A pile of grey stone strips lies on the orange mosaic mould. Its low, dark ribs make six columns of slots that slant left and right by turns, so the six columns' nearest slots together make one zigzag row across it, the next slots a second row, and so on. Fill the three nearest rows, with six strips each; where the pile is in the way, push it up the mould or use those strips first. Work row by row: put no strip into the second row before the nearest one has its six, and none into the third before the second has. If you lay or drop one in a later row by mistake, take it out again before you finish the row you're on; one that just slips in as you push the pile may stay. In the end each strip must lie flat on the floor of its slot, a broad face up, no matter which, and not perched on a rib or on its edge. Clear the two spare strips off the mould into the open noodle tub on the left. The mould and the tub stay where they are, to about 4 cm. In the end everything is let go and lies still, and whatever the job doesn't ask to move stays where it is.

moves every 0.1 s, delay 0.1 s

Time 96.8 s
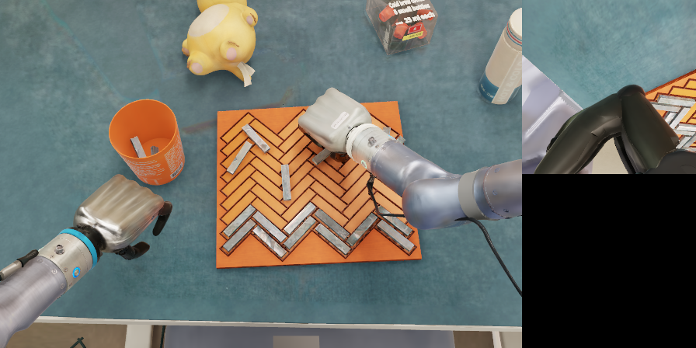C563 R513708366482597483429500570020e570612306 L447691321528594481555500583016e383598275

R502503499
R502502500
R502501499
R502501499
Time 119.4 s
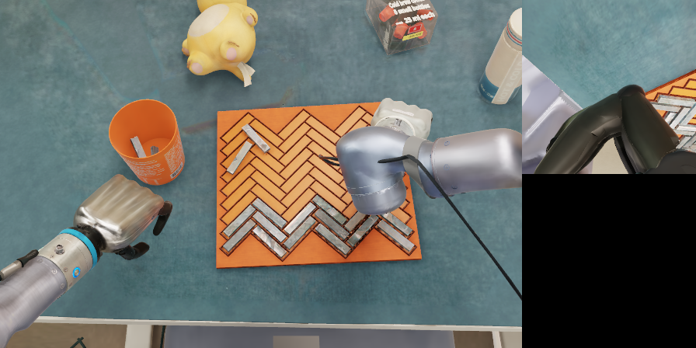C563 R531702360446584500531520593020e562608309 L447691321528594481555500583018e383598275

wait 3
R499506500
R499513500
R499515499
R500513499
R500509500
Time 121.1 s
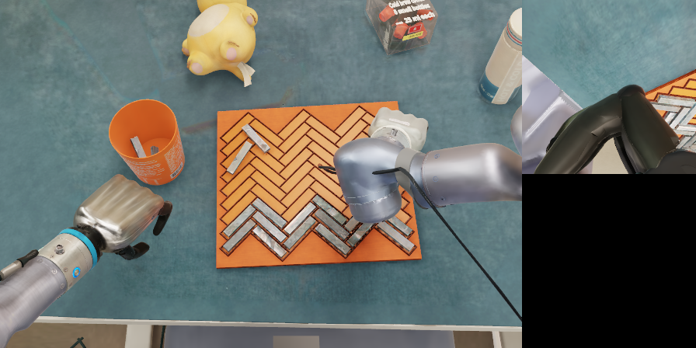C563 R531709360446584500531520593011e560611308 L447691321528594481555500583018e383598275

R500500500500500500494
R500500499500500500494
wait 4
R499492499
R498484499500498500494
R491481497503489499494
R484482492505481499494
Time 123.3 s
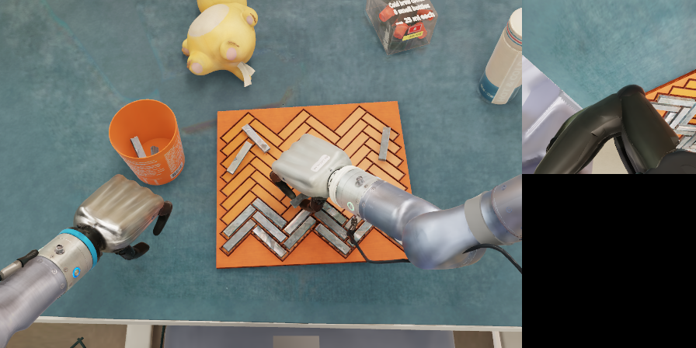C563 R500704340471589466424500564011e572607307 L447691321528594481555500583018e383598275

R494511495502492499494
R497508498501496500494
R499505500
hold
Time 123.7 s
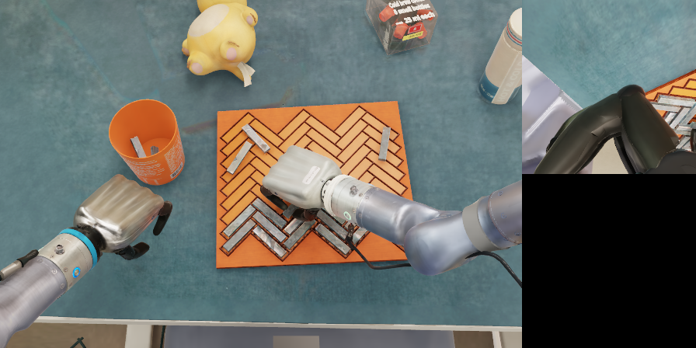C563 R497708338475590465417499556011e572611306 L447691321528594481555500583018e383598275

hold
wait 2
R500500500500500500520
R500499500500500500520
R500499500500500500511
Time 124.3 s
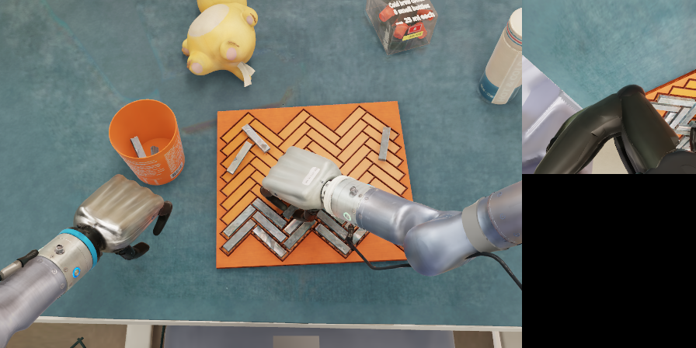C563 R497708339475590465417499556015e572611306 L447691321528594481555500583018e383598275

hold
hold
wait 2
R500493501
R499485502
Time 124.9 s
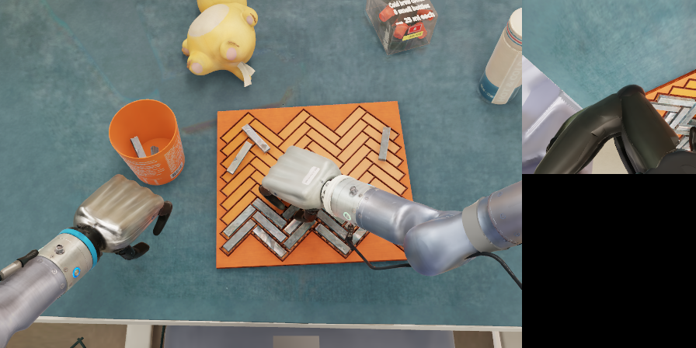C563 R497708338475590464417499556020e572611306 L447691321528594481555500583018e383598275

R490478517503499502500
R481476531504499504500
R474481542506498505500
R471488545507498505500
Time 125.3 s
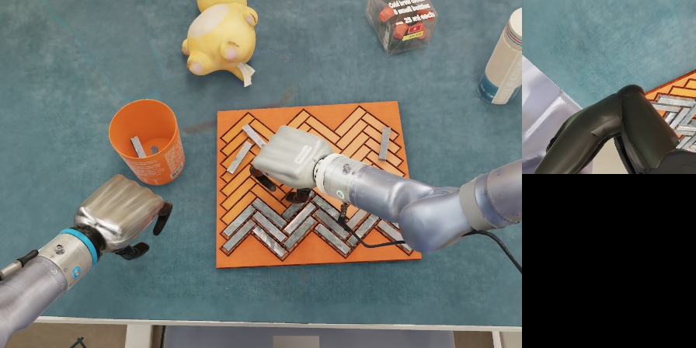C563 R493701346473590466417495555020e570607308 L447691321528594481555500583018e383598275

R472494540506497504500
R473498534505497504500
R479501527506497503500
R482503520505497502500
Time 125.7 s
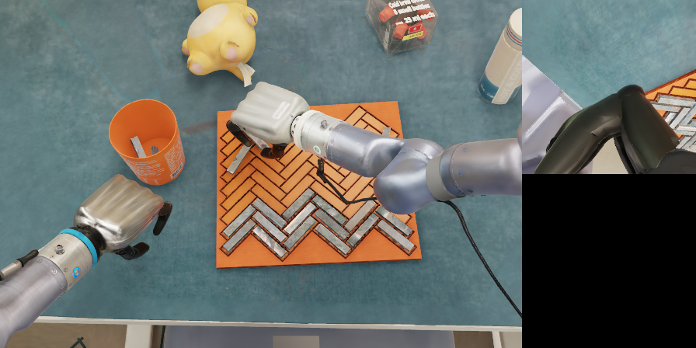C563 R485698362467590471417487554020e563612307 L447691321528594481555500583018e383598275

R487503513504497501500
R490503508504497500500
R494502502
R496500499
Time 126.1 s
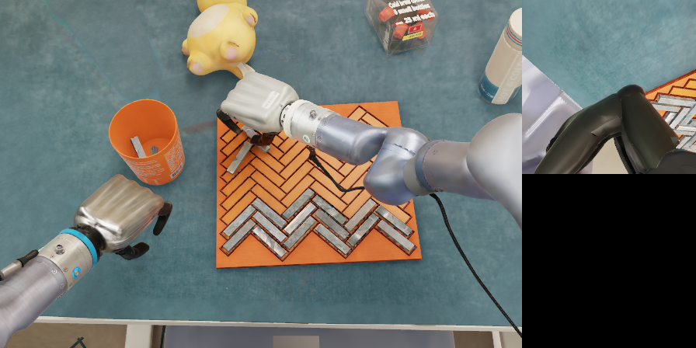C563 R480700369466591475416483551020e554616306 L447691321528594481555500583018e383598275

R497498499
R497498499
R497498500
R498498500
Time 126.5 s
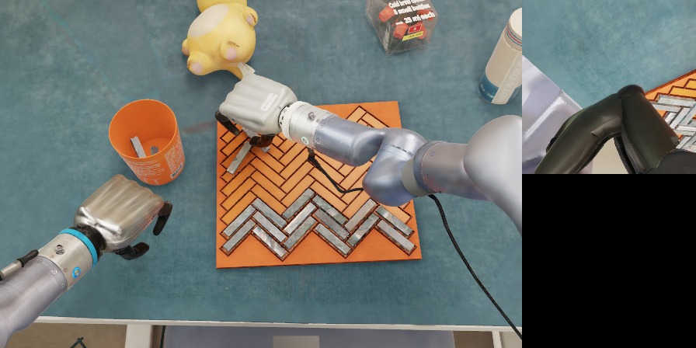C563 R480700368467591475415483551020e553616306 L447691321528594481555500583018e383598275

R498499500
hold
hold
hold
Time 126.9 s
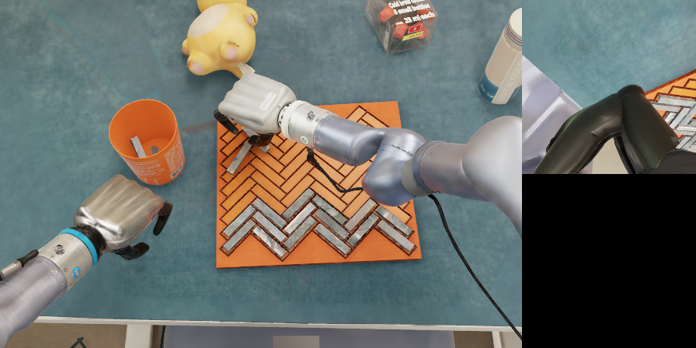C563 R479700369466591475416483551020e553616306 L447691321528594481555500583018e383598275

hold
R497502494
R495504488
R495510485
R496513487
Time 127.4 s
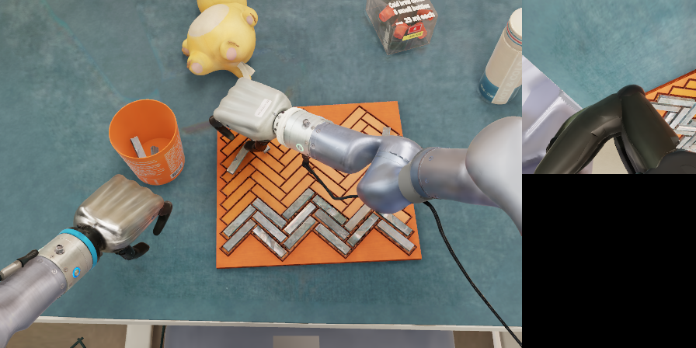C563 R477701366467591476415482549020e553617305 L447691321528594481555500583018e383598275

R497514490
R498513494
R500512497
R500511497
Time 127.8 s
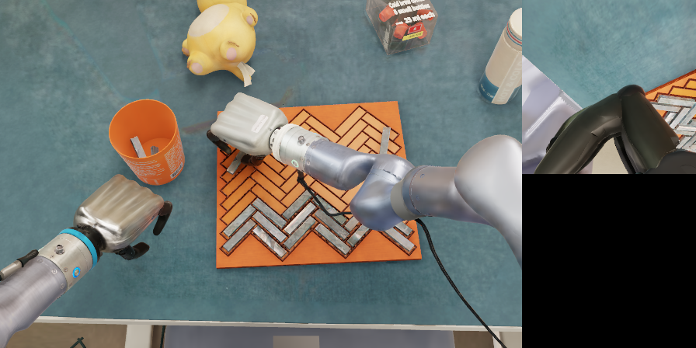C563 R476706363466591475416482551020e551621303 L447691321528594481555500583018e383598275

R500508498
R500505498
R500503499500500500492
R500501500499500500492
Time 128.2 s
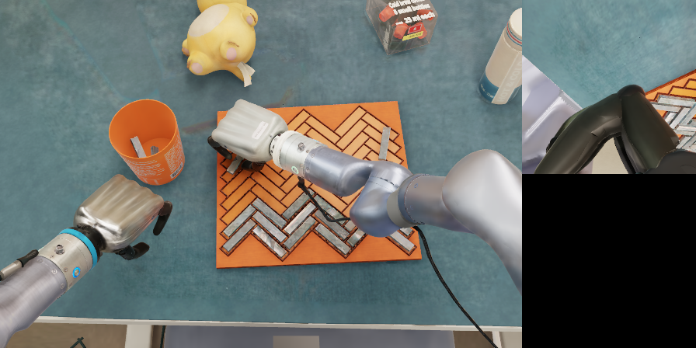C563 R476709362466591475416482551020e549624301 L447691321528594481555500583018e383598275

hold
hold
R502501501
R502501501
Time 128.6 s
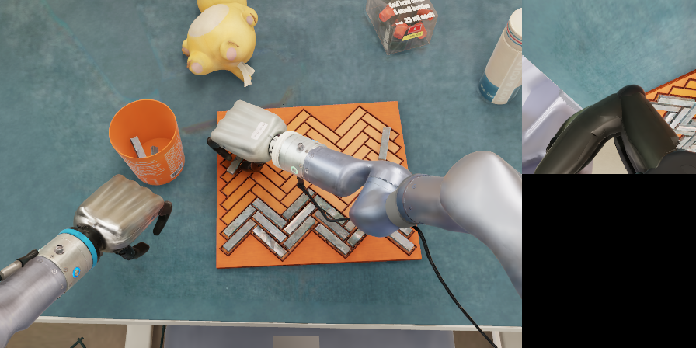C563 R475709362466590474416482551018e549624301 L447691321528594481555500583018e383598275

R501500501500500500485
R500500501500500500485
R500500500500500500494
R500500499500500500494
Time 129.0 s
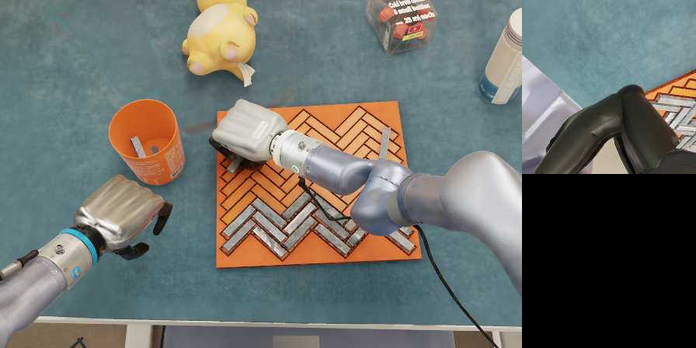C563 R476709362466591475416483551011e549624301 L447691321528594481555500583018e383598275

R499500499500500500494
hold
hold
hold
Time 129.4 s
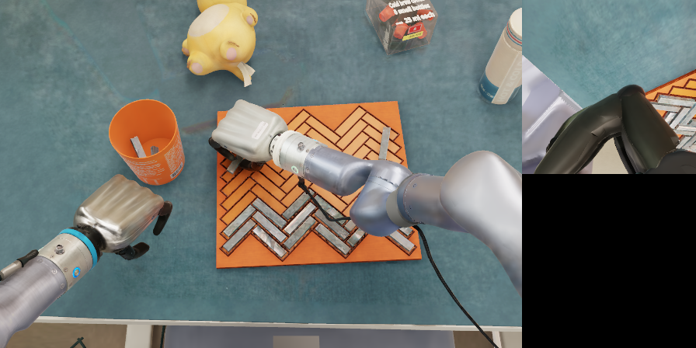C563 R476709362466591475415483550011e549623301 L447691321528594481555500583018e383598275

hold
R503491499
R505482498500501500494
R525479495497504500494
R544482488495506498494
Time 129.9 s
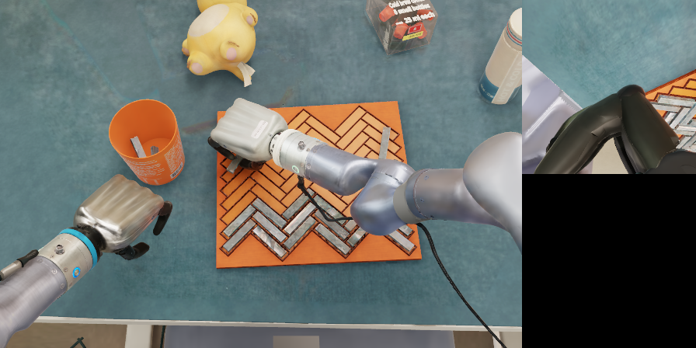C563 R477704360468591475415483550011e556620303 L447691321528594481555500583018e383598275

R556490484494508497494
R558494483494509498494
R556500483495508497494
R552502485496507497494
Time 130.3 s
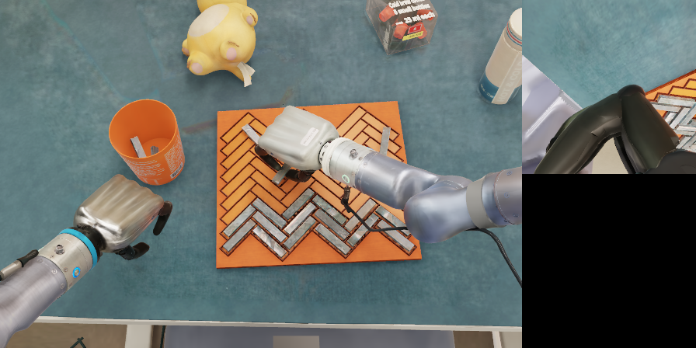C563 R498701352469591471419491558011e576612303 L447691321528594481555500583018e383598275

R545504486497506497494
R541506488498505497494
R534508489498504497494
R529509491498503498494
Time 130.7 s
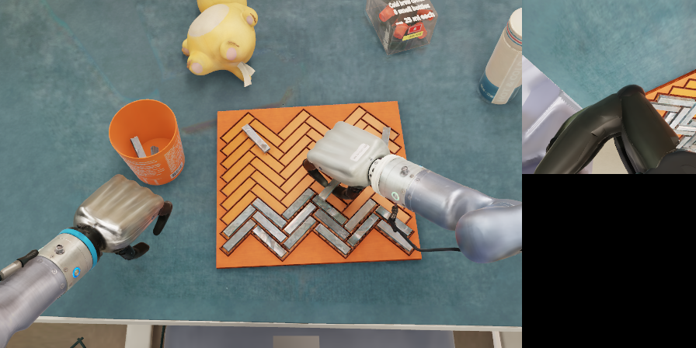C563 R515703345471591469423497564011e587608300 L447691321528594481555500583018e383598275

R521510493499502499494
R518511494499502498494
R510510496
R504509498
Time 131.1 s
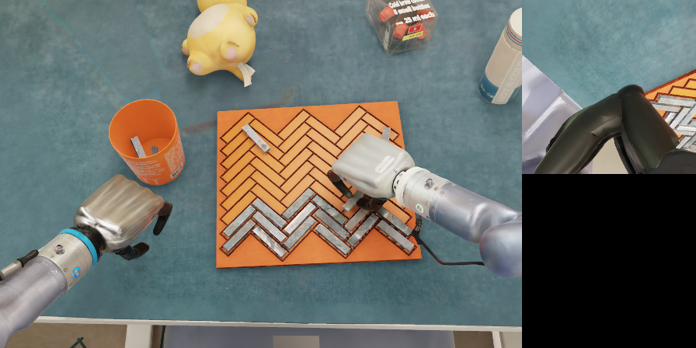C563 R523707342471590468426500567011e591609297 L447691321528594481555500583018e383598275

R501505499
R501502499
hold
hold
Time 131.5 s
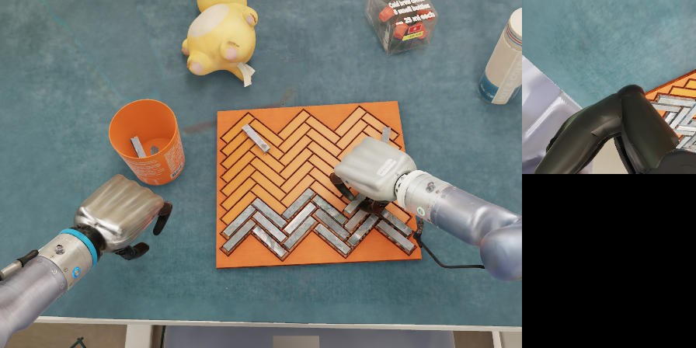C563 R524708342471590468426500567011e591610296 L447691321528594481555500583018e383598275

R500501499500500500520
R500501499500500500520
R500500500500500500511
hold
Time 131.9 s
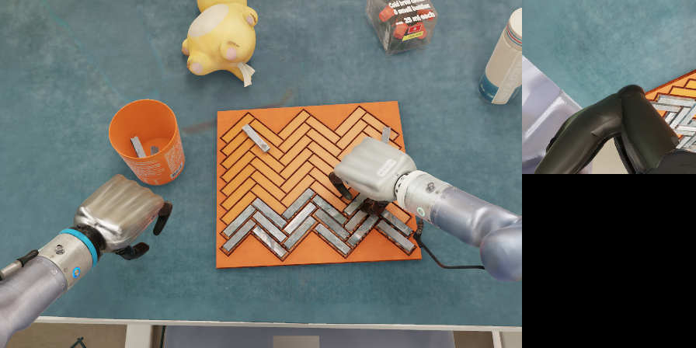C563 R524708342471590468426500567019e591610296 L447691321528594481555500583018e383598275

hold
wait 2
R501492500
R501484501500502500500
R505480511500510502540
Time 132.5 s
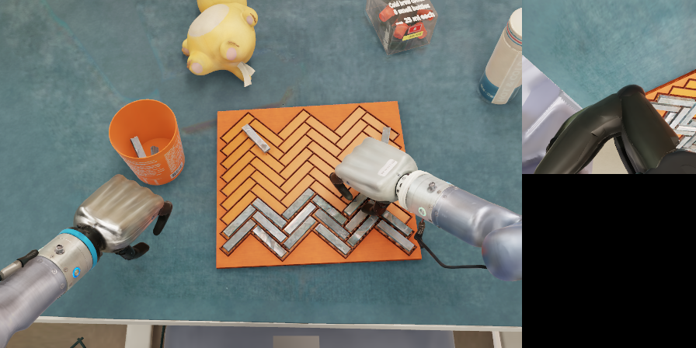C563 R524708341471590468426500567020e591609296 L447691321528594481555500583018e383598275

R508479519500518504540
R513483525499524504534
R513487527499528505520
R514491528499529505510
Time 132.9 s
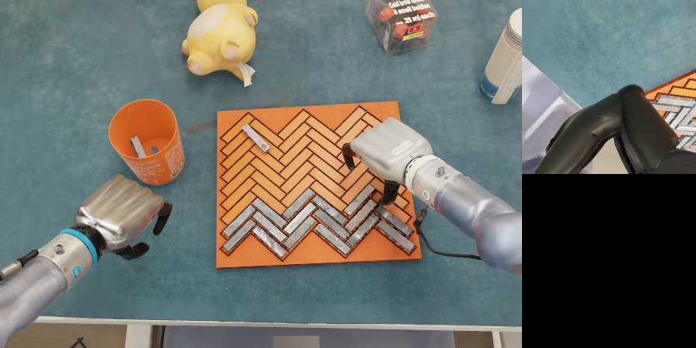C563 R528701346463589474442499581064e592606297 L447691321528594481555500583018e383598275

R512494524498528506500
R513496524498528506500
R514498525499529505500
R513500524499528504500
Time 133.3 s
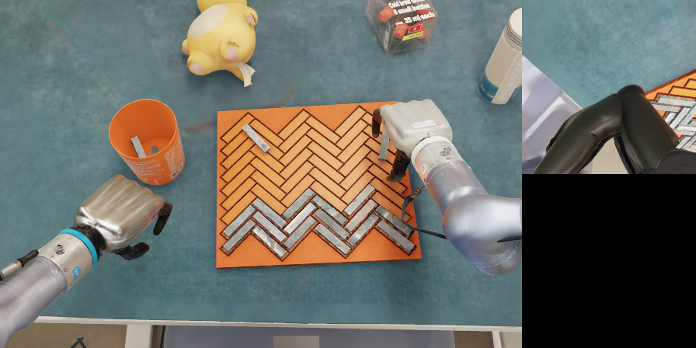C563 R536698358448585493485498599071e587610299 L447691321528594481555500583018e383598275

R511502522498526504500
R507503516499519504500
R503503510500512503500
R500502504500505501500
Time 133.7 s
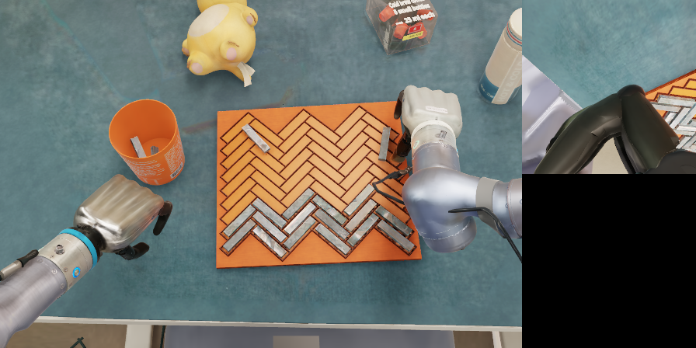C563 R541700366444582510517500599071e580614301 L447691321528594481555500583018e383598275

R499499502
hold
hold
hold
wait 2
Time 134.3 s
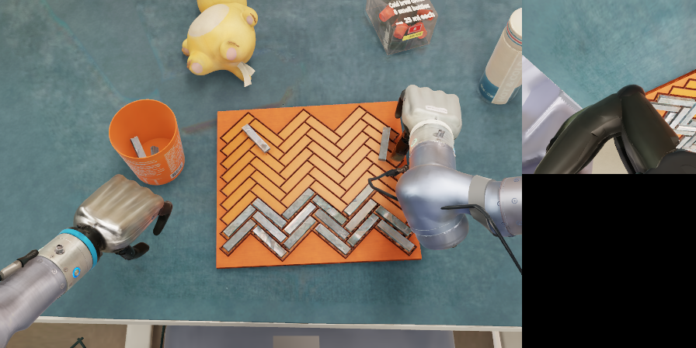C563 R541700366444582511520500598071e578615301 L447691321528594481555500583018e383598275

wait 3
R496503500498501495500
R492506501497501489500
R488509501497501490500
R490513500498501492500
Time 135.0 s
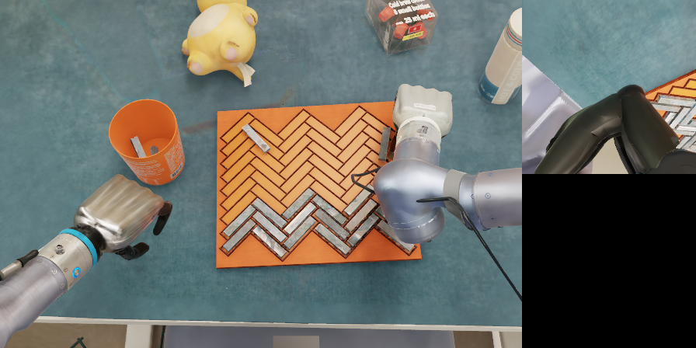C563 R539701367452587509521501598071e572616303 L447691321528594481555500583018e383598275

R495513500499500495500
R496511499
R499508500
R498506500
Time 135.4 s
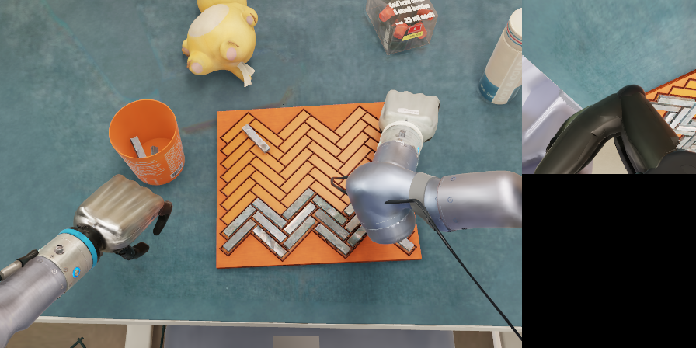C563 R538706367458590508521501598071e564619303 L447691321528594481555500583018e383598275

R499503500500500500490
R499501500500500500490
hold
hold
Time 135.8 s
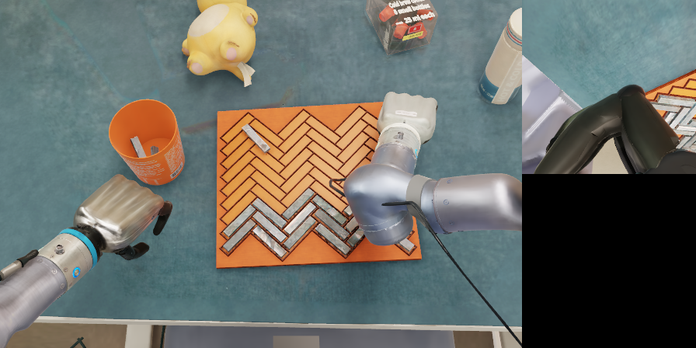C563 R537707367458590508521501598067e563620303 L447691321528594481555500583018e383598275

hold
hold
R500501500500500500479
R500501500500500500479
R500500500499500500487
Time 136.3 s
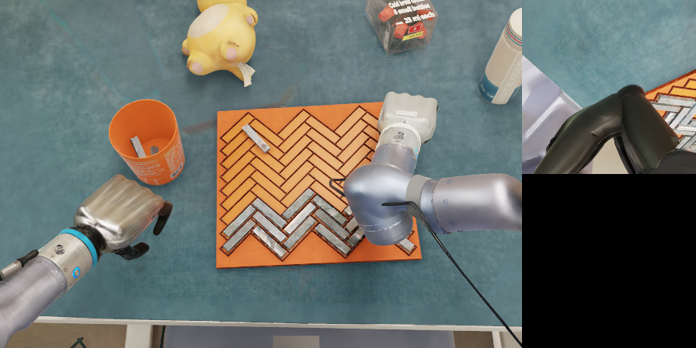C563 R537707368458590508522501598061e563620303 L447691321528594481555500583018e383598275

R500500499499500500487
R500501499500500500487
hold
hold
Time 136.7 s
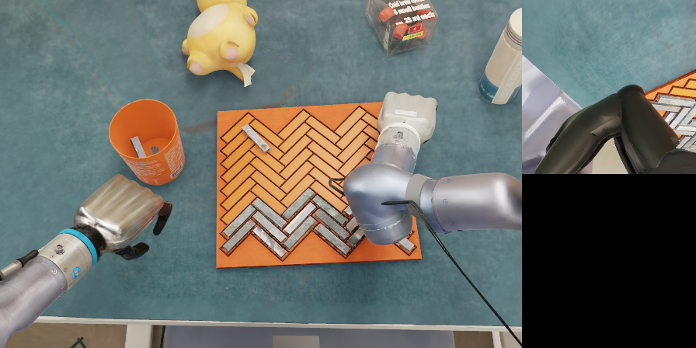C563 R537707367458590508521501598061e563620303 L447691321528594481555500583018e383598275

hold
hold
R501492499500499500490
R500484498
R503480494501491500490
